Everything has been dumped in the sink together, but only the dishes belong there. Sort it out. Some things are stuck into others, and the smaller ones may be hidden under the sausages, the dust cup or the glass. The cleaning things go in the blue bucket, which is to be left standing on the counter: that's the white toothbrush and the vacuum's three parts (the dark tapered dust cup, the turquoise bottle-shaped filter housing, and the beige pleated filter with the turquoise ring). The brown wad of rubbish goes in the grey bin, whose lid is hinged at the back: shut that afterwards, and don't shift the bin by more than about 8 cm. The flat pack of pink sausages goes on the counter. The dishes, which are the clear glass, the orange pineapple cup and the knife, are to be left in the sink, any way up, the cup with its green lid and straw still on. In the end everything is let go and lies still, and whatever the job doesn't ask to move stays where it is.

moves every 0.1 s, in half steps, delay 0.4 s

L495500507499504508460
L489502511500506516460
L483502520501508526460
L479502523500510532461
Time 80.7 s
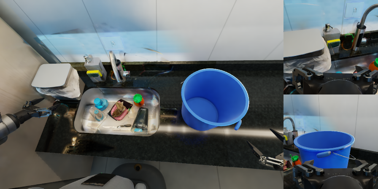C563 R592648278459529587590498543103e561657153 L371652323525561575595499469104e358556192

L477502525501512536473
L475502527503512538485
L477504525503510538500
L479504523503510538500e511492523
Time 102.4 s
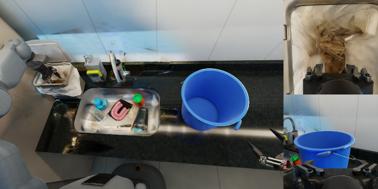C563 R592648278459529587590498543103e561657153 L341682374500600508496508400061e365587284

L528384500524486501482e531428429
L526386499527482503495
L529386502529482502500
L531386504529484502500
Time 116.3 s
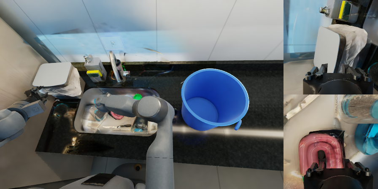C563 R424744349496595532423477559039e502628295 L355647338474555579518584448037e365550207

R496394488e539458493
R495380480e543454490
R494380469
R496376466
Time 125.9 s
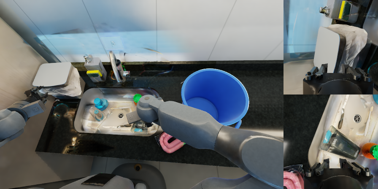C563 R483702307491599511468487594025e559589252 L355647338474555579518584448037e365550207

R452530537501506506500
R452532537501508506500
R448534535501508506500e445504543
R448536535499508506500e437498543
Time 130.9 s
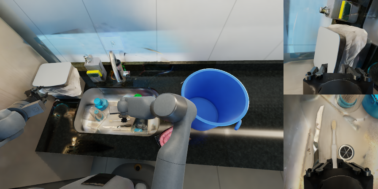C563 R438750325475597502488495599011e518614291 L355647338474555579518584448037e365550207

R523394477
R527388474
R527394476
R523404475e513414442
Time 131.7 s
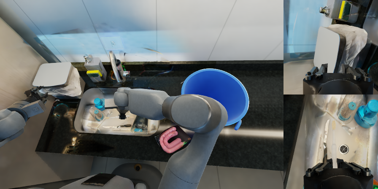C563 R444712318475597501489496599012e530590277 L355647338474555579518584448037e365550207

hold
hold
hold
hold
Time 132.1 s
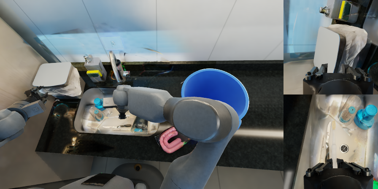C563 R446705316475597502488495599012e530581272 L355647338474555579518584448037e365550207

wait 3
R530468500502506498490
R561436500501512494490
R577416502503516494490e516428419
R579414500503516494490e504422411
R585412501503514492490
R583414501503516492490
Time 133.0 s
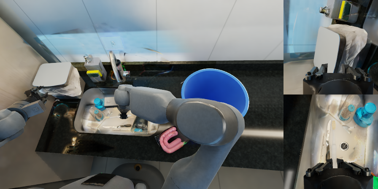C563 R451701316477597503491495599012e532579268 L355647338474555579518584448037e365550207

R583414501505516491490e498446409
R581414501505516491490e484444407
R583420503505516491490
R581426505503516494490
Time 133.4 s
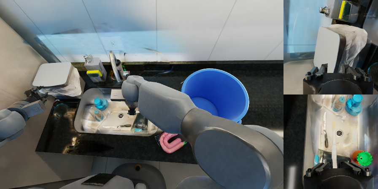C563 R467683316482598506502494600012e535566251 L355647338474555579518584448037e365550207

R577436506503514496490e480470436
R571442507503514496490e466468442
R569448505503512494490
R566454508503510494490
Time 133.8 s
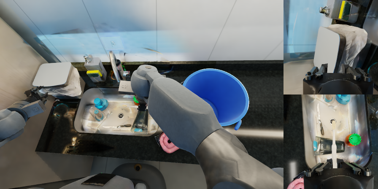C563 R484667316489599510512491599011e535557234 L355647338474555579518584448037e365550207

R563460506503510496490e482486468
R563462506504512497490e478486469
R565464506503512496490
R568468507503512496490
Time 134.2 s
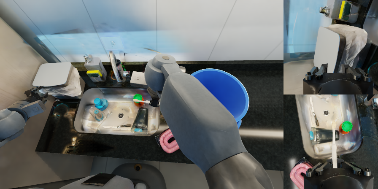C563 R499656316493599512520489597011e532553223 L355647338474555579518584448037e365550207

R568470507503510496490
R568470507503510496490e490494485
R568472507503510496490e488494487
R570476507503512496490
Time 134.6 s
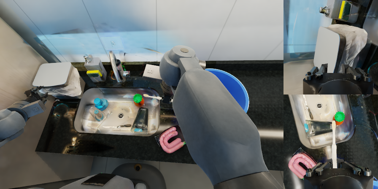C563 R512649317497599514527487595011e530551218 L355647338474555579518584448037e365550207

R570478507503512496490
R570480507504510497490
R572482509504510497490
R572484509504510497490
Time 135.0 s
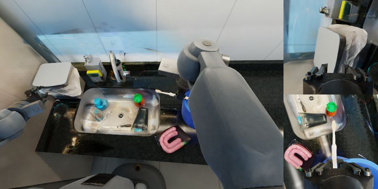C563 R526644318501599516533484593011e530551215 L355647338474555579518584448037e365550207

R570488509504510497490
R571490507502510498490e505502507
R571500507502510498490e508504511
R574506508503510496490
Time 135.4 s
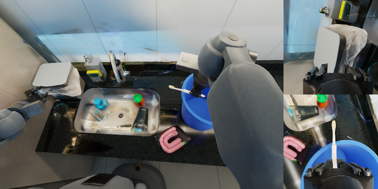C563 R541640319505598518540481590011e532552214 L355647338474555579518584448037e365550207

R568522509502510498490
R564532508500508500490
R553548507500506502490
R543556506501504504490
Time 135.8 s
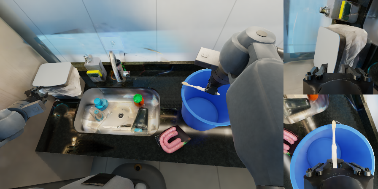C563 R555639320508598520545479587011e534553215 L355647338474555579518584448037e365550207

R531564504
R523568505499502504490
R514572502499500506490
R512576500499500506490
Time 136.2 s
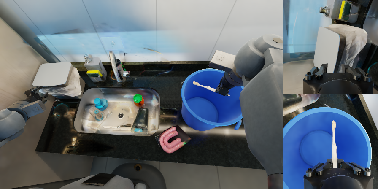C563 R567647322509597521550478584011e540556218 L355647338474555579518584448037e365550207

R512574500
R510574503497500504490
R510574503497500506490e535534522
R513572504e537536519
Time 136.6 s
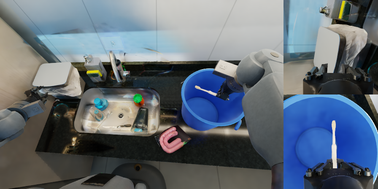C563 R572660323506598521551479584011e546561222 L355647338474555579518584448037e365550207

R509570507
R505570507498500502490
R505572505
R507570507500500502490
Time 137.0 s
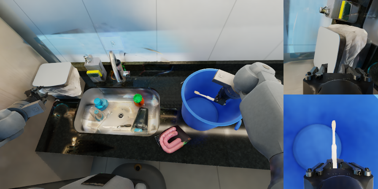C563 R575675324502598520552482584011e552566226 L355647338474555579518584448037e365550207

R505562507
R503552506
R501540508500502502490
R503528506
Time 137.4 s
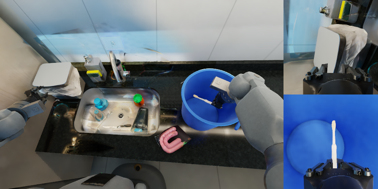C563 R576690325501598519552483584011e557572231 L355647338474555579518584448037e365550207

R503522506
R501518506
R501518506
R501516504
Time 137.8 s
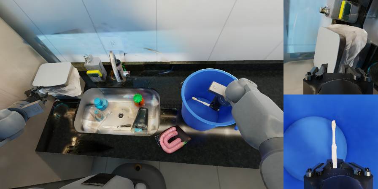C563 R577700326500598520553483583011e560577235 L355647338474555579518584448037e365550207

R499514504
R499512504
R501512504
R501510504
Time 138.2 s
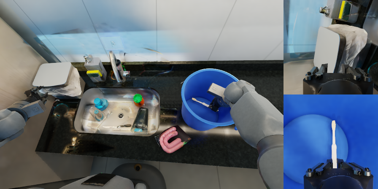C563 R577704327500598520553483583011e561579236 L355647338474555579518584448037e365550207

R501506504500500500517
R499502504500500500517
R499500504500500500514
R498500502500500500505
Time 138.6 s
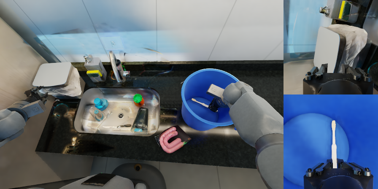C563 R578706327500598520553483583011e561580238 L355647338474555579518584448037e365550207

hold
hold
hold
hold
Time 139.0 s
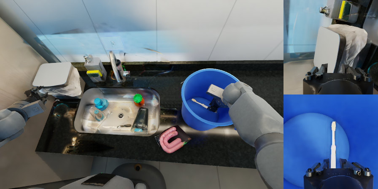C563 R577707327500598519553483583026e561580238 L355647338474555579518584448037e365550207

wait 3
R497456496
R493412491
R491382493504500497500
R490382487
R484384484502500498500
R480384486504500497500
R468386484506502499540
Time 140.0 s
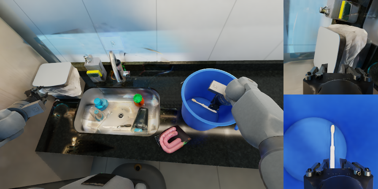C563 R576695326500598519553483583027e559575234 L355647338474555579518584448037e365550207

R461390483508504501540
R447396483510502503540e479474430
R439402482510502503527e477478430
R429422485511502505516
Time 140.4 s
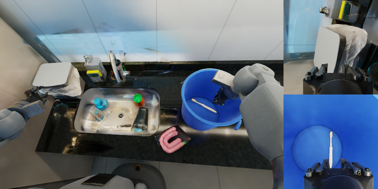C563 R572671324502598521553481583032e553566223 L355647338474555579518584448037e365550207

R430440487509502505507
R431464485505500505500
R432472487505500505500e464478472
R430488489505500505500e459476479
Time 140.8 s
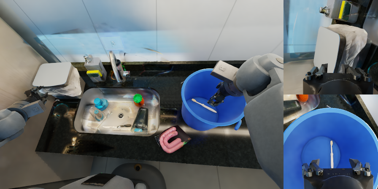C563 R561651321500596528556477580079e547560210 L355647338474555579518584448037e365550207

R432496489503500504500
R430510487501500506500
R428512489501498508500
R428520489501498508500e462480499
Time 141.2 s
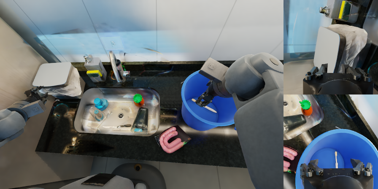C563 R547643319496594533558475578083e542557203 L355647338474555579518584448037e365550207

R430522493501500508500e450474503
R436526490499500504500
R434526490499498506500
R430528491499498506500
